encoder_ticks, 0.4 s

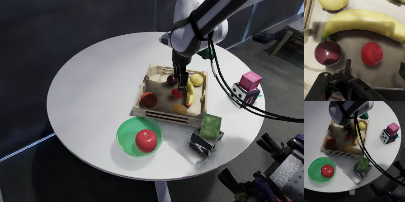R joints -3 39 3 -105 -2 145 -59, 644 1 79, 0 0 -100, -87 49 -1, 79. Camera 202 473 613, 56 -43 -71, -60 -80 1
2013,2492,2085,852,2022,3698,1378,79

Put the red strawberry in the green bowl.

2019,2539,2080,872,2019,3718,1381,66
